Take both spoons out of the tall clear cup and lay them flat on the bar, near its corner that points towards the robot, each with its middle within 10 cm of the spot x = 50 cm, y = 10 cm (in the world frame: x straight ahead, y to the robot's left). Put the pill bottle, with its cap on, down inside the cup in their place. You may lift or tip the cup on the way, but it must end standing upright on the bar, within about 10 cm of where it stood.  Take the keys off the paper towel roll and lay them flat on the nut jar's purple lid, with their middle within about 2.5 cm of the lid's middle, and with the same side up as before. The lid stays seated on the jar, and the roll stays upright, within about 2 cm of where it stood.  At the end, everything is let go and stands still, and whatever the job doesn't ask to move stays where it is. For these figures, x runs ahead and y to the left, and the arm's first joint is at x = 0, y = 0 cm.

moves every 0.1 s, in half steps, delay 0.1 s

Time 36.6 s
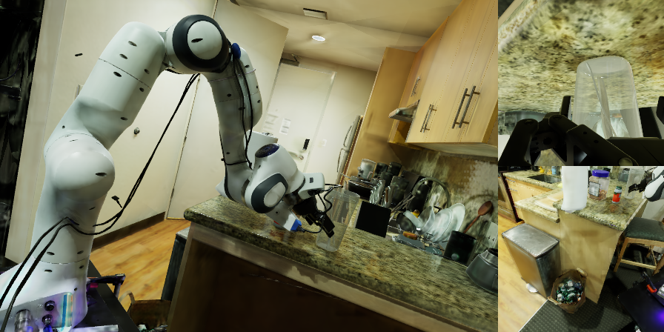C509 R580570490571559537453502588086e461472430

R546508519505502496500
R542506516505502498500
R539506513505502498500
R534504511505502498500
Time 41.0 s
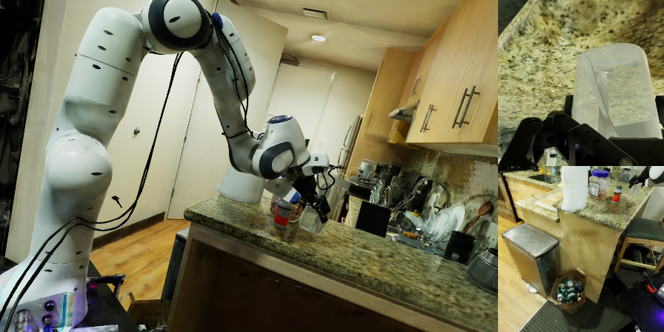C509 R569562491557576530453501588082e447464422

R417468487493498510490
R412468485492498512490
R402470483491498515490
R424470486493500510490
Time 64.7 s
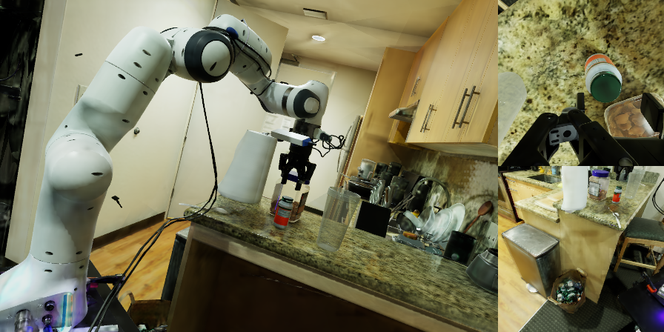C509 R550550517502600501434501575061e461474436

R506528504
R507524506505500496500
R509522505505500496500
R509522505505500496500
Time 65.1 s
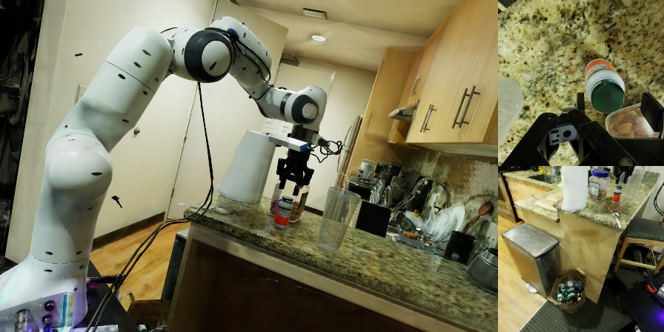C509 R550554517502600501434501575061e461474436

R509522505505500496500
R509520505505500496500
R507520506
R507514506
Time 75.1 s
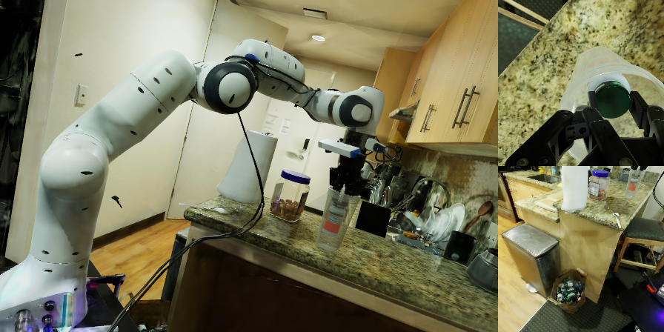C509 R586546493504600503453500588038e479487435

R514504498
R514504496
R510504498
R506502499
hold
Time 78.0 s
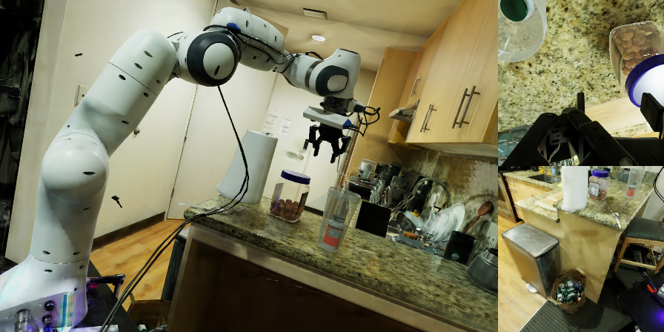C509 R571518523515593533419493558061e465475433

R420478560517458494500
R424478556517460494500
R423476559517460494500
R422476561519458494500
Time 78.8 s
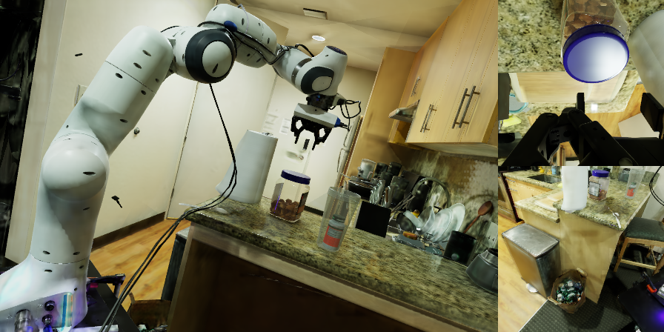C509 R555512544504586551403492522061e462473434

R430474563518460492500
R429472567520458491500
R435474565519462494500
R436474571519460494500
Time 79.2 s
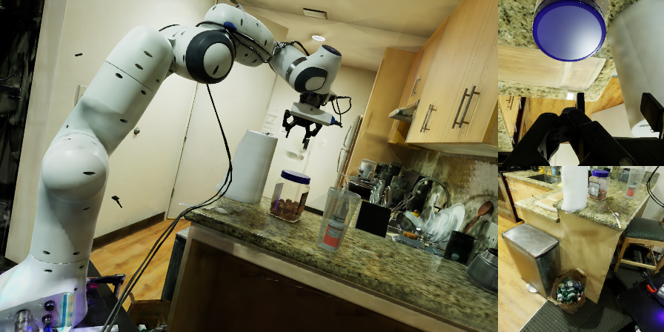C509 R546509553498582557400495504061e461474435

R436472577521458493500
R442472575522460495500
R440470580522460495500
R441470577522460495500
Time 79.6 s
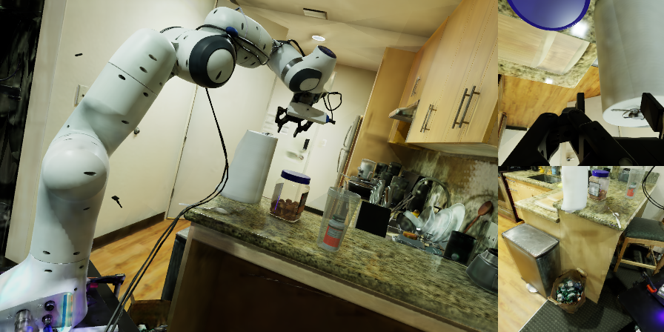C509 R539506563491578562401499487061e462475437

R441468573520460495500
R452474555516468497500
R457476546513472499500
R460476538512474501500
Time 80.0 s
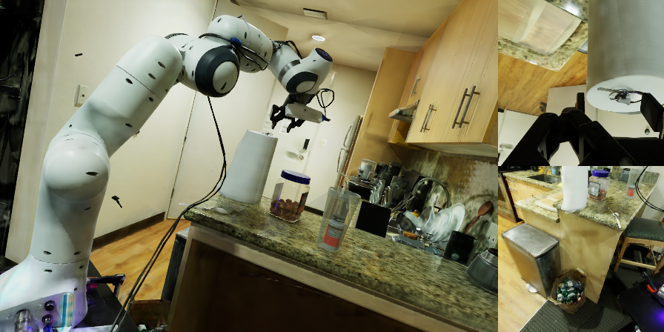C509 R534504571486575565403503475061e465478441

R458476534512474501500
R459476532512476501500
R462478528511478500500
R465478525509480500500
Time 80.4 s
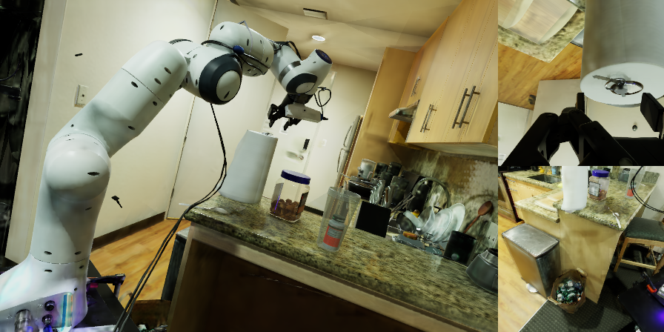C509 R531503576482573566405505468061e466481443

R464478523509480500500
R465478520509480500500
R467480519509480500500
R470482516507484501500
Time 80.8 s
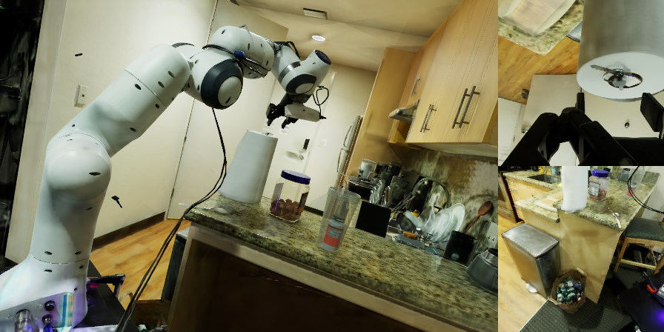C509 R529502578479571567407507464061e467483445

R474484510505486502500
R475484507505488502500
R477484504505488502500
R477484502505490502500
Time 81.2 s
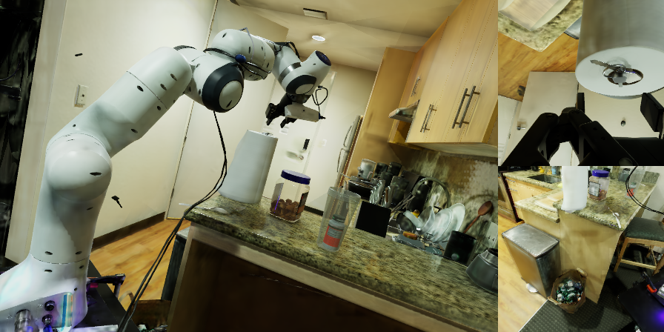C509 R529502580478571567408507462061e468484446

R477484502503490503500
R478486501503492503500
R487490499503494501500
R495496498
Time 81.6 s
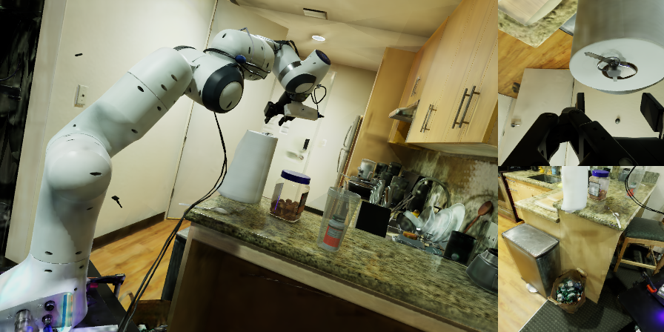C509 R526500580475570567409507459061e468484446

hold
R502502495
R501502497
hold
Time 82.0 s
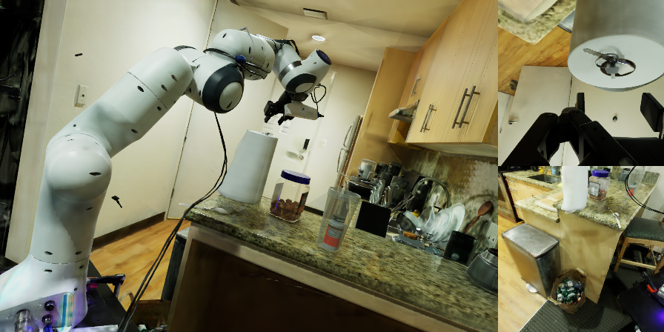C509 R526500580474569567410507458061e468484446

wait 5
R493518510498498501500
R488532517498494501500
R486540522498492501500
R487542525500492500500
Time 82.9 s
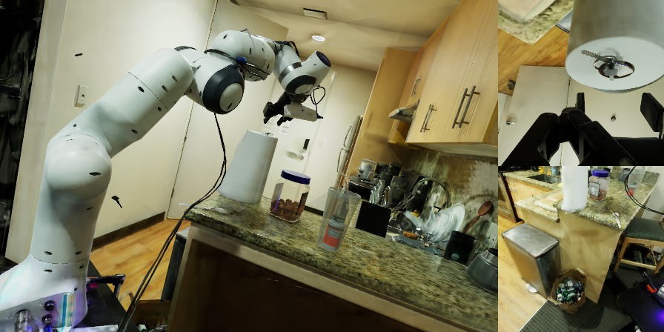C509 R525502581473569567410506457061e469485446

R489536525499492498500
R493528519
R498522514
R500518511
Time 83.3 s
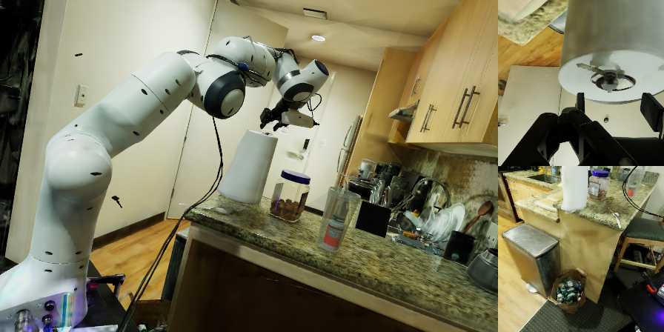C509 R523508583469569565412505453061e470487448

R501518508
R501520508
R503518507
R506512508503504497500
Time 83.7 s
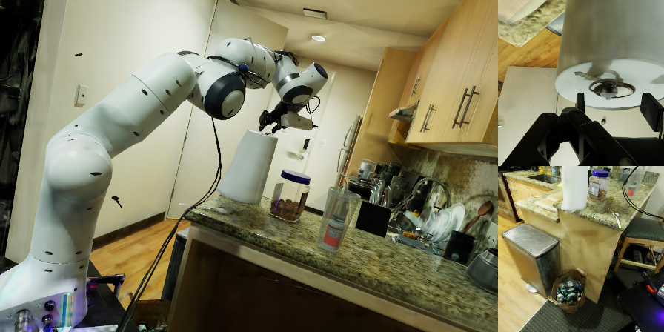C509 R522511583468570564413505452061e470487448

R505504506503504497500
R507500506503504497500
R506498504
R506496504
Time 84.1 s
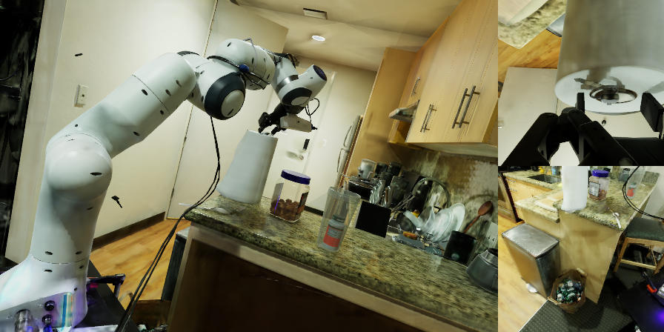C509 R523512584469570565412505452061e470487448

R503498503
hold
hold
R497498497
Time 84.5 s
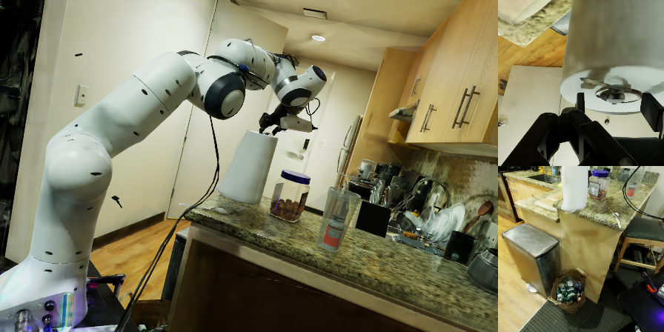C509 R523512585470569566412506453061e470487448

R498498496
hold
hold
hold
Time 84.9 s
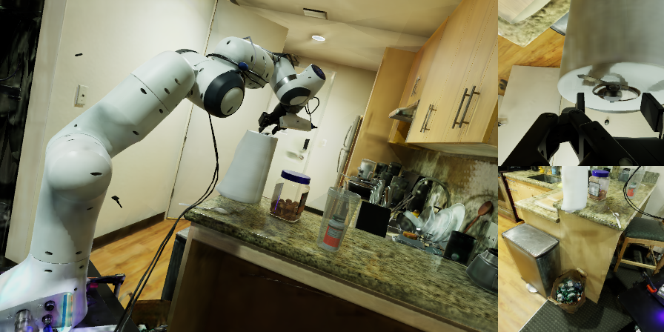C509 R523511584471570566412507453061e469486448

hold
hold
hold
hold
R500500500500500500460
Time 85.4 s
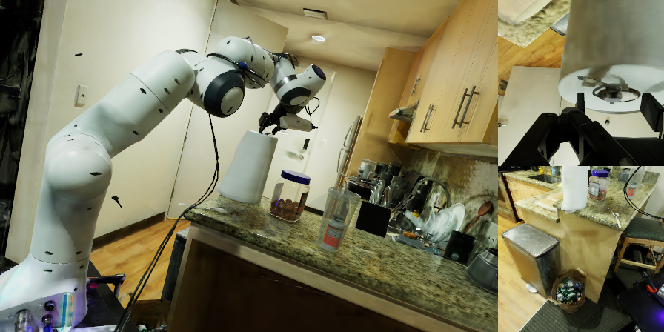C509 R523511584471570566412507453061e469486447

R500500500500500500460
R500500500500500500460
R500500500500500500460
R500502500500500500462
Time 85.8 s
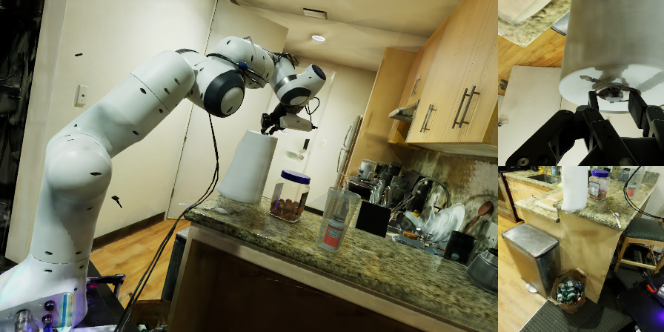C509 R523511584471569566412507454028e469486447

R500504500499498498472
R500504500500498500475
R500504500498500501475
R500504500498500501475
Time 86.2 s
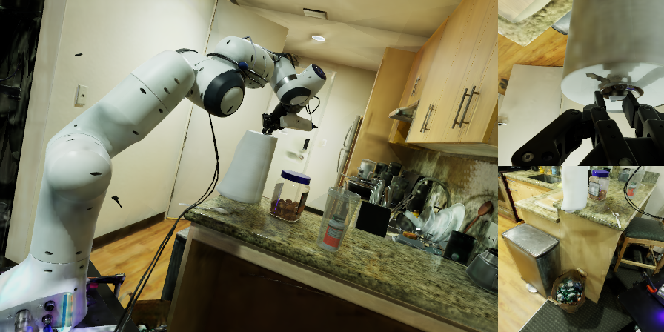C509 R523511584471569566412507453025e469486447

R500504500
R500504500
R498504501
R498504501
R498504501
R498504501
R498504501
R498504501
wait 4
R512480488
R527458477498504501490
R550460460500508500490
R569464449502514499490
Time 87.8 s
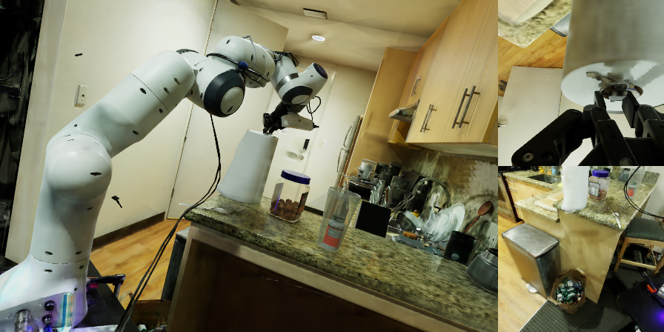C509 R525509582471570565412507454025e470486447

R577476443503516501490
R577484437501518502490
R573486434501518502490
R567488435503516501490
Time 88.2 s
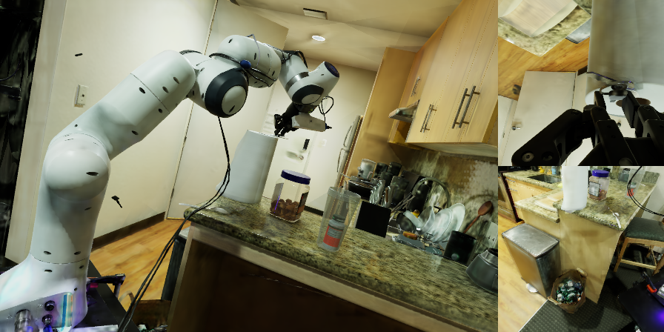C509 R538509574477571567408507461025e472486444

R560502438503516501490
R556516440503514501490
R554526445504512498490
R549542454505510496490
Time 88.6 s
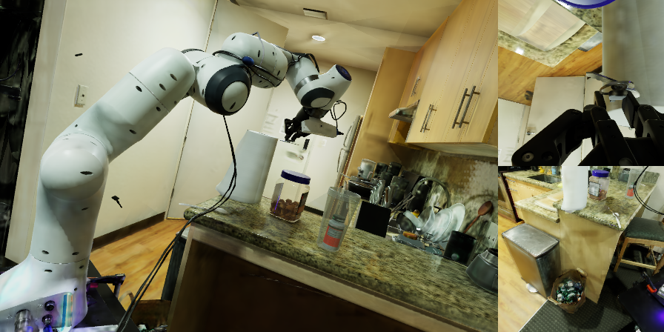C509 R548513564480571567406504467025e473484440

R544552461506508495490
R535554466506508495490
R523538474505506496490
R519528478505504496490
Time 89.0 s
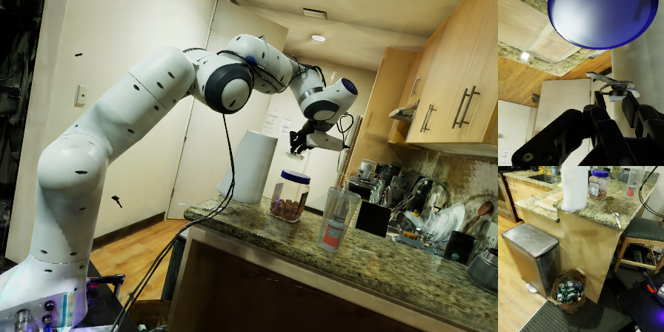C509 R554524559481571568405504470025e474484437

R514518483505504496490
R515512484506504493490
R513510485506504493490
R512506488506504493490
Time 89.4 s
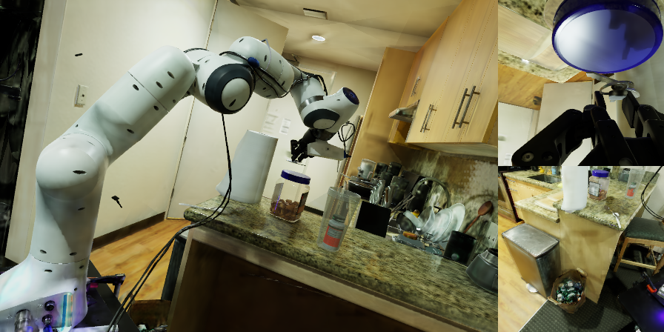C509 R556529557482571568405504470025e475484436

R510502489506504495490
R508498490506504495490
R509496491506504495490
R509496491505504496490
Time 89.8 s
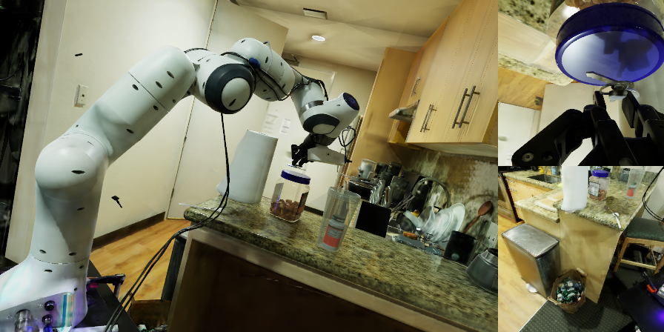C509 R558532556482571569404504471025e475484435

R507494492504502494490
R506490495506502493490
R505486498506502493490
R504482500506502495490
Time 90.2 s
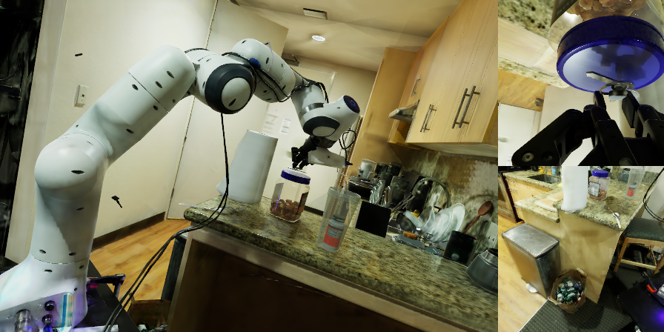C509 R558534555483571568404504471025e476484435

R503480501506502495490
R503480501506502495490
R503480501506502495490
R502482499505502496490
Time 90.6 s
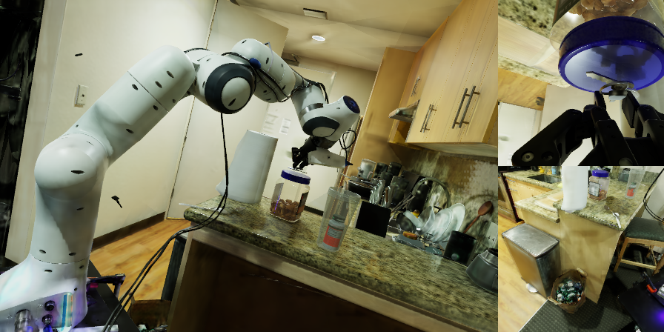C509 R559533555484570569404505472025e475483435

R497486499
R496492500
R496498502
hold
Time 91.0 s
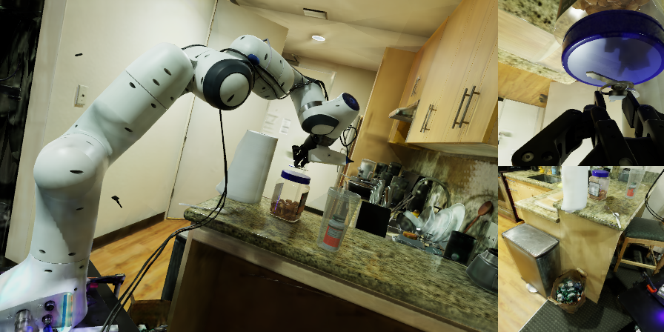C509 R559531554485570570404507473025e474482434

hold
hold
hold
hold
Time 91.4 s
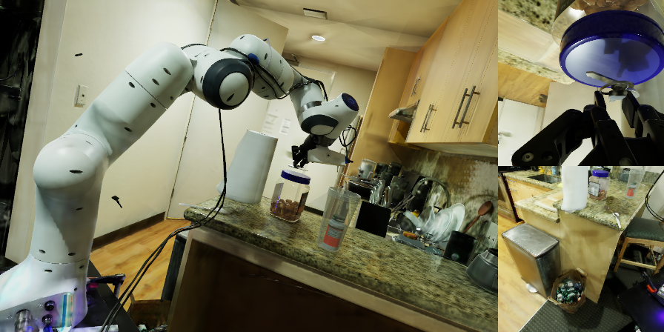C509 R558532554485570570404507473025e474482433

hold
R503506503
R503512503
R505518502
R505522502
R505524502
R508526503
R506522504
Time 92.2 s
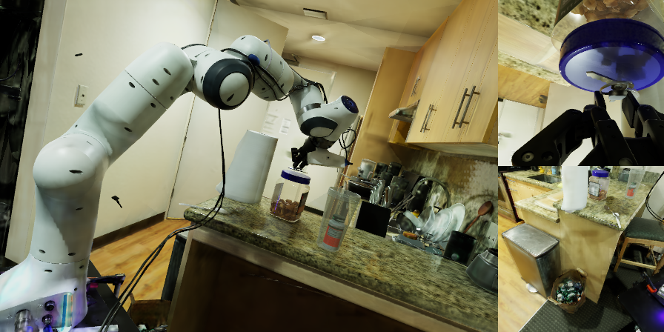C509 R559535554485570570404507473025e474482433

R506514504
R504508505
R504504505
R504504505
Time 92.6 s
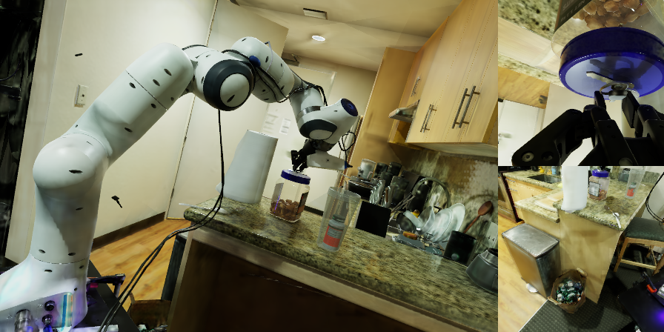C509 R559536554485570570404507473025e475483433

R504504505
R504504505
R504504505
R502502505
R502498504
R502496504
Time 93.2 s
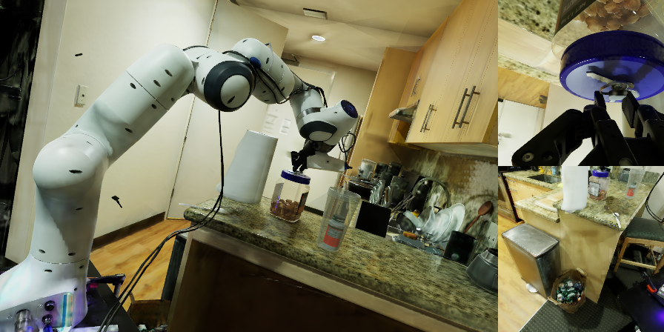C509 R559537554485570570404507473025e475483434

R503496503
R503496501
hold
hold
